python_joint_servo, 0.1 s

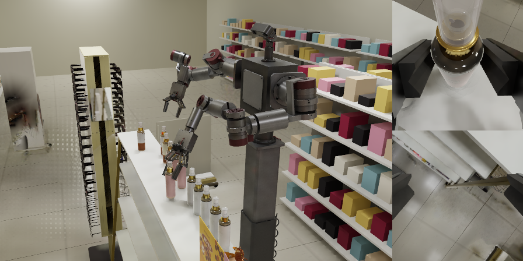R joints 136 -27 -86 -122 84 130 13, 323 -468 134, 32 1 -95, 60 -78 20, 82. L joints 5 77 2 -84 -52 100 -117, 545 270 116, 53 31 -79, 50 -87 -1, 40. Camera 942 1675 848, -32 -88 -34, -94 34 0
right.servo_j([2.381, -0.472, -1.509, -2.127, 1.458, 2.273, 0.219])
right.gripper.move(0.082)
left.servo_j([0.090, 1.346, 0.037, -1.464, -0.910, 1.742, -2.037])
left.gripper.move(0.040)

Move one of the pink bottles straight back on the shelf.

left.servo_j([0.082, 1.363, 0.058, -1.308, -0.913, 1.629, -1.911])
left.gripper.move(0.000)
